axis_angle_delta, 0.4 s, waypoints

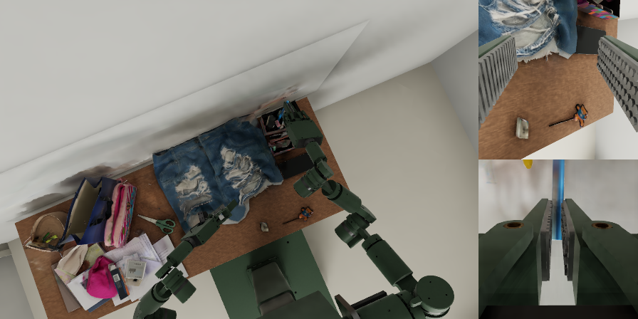R 705 -325 214, 76 -8 -65, 26 95 18, 6. L 457 20 204, 26 -68 -69, -1 -71 70, 55. Camera 484 -30 1458, 9 -4 -100, -40 -92 0

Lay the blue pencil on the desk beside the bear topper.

right position: 1.6 -1.8 11.6; rotation: -0.59 -0.08 -0.81 0.1; gripper: 0.1
left position: 0.0 0.0 0.0; gripper: 5.8
